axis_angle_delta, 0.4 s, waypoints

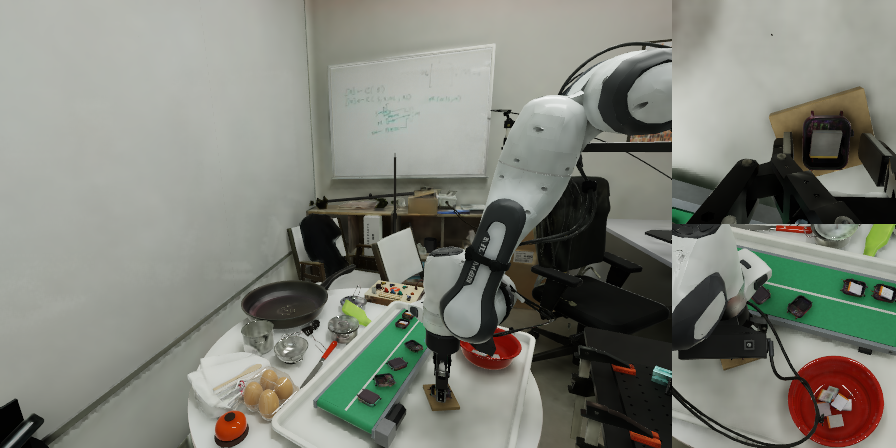R 501 61 31, 0 -1 -100, -27 96 0, 55. Camera 331 745 604, 53 -81 -24, -84 -54 -4

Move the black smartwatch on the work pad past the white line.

position: 0.0 0.0 0.0; rotation: 0.33 0.88 -0.34 0.1; gripper: 1.1
